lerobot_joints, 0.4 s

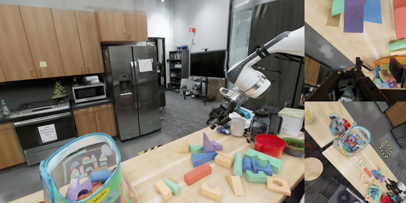R joints 43 -19 -59 -150 46 144 -116, 474 -19 217, 37 57 -73, -87 50 -5, 50. Camera 59 635 585, 79 -55 -28, -59 -81 -7
{"j1.pos": 43.2, "j2.pos": -18.9, "j3.pos": -59.2, "j4.pos": -149.9, "j5.pos": 46.4, "j6.pos": 144.2, "j7.pos": -115.6, "grip.pos": 57}

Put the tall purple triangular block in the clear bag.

{"j1.pos": 53.7, "j2.pos": 7.1, "j3.pos": -79.4, "j4.pos": -142.0, "j5.pos": 67.1, "j6.pos": 121.5, "j7.pos": -136.4, "grip.pos": 56}
